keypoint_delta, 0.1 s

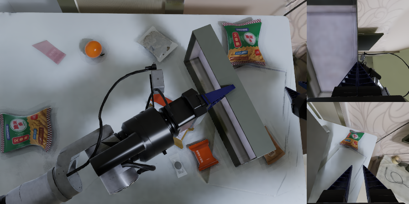R 335 817 281, -28 71 65, 92 0 40, 35. L 155 703 238, 83 3 55, 3 -100 1, 3. Camera 913, 0 96 28, 100 0 0

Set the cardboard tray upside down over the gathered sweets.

R500500500496500498504500502 L501521499500503502501494502
